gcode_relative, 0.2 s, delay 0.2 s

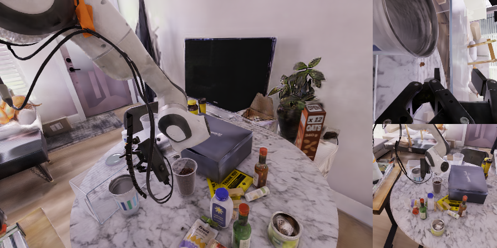R 416 137 149, -51 75 -42, -3 48 88, 50. Camera 160 -411 579, 66 59 -47, 62 -78 -9

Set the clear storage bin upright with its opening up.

G91 G1 X0.7 Y0.4 Z0.7 A0.3 B0.0 C0.1 S50.1
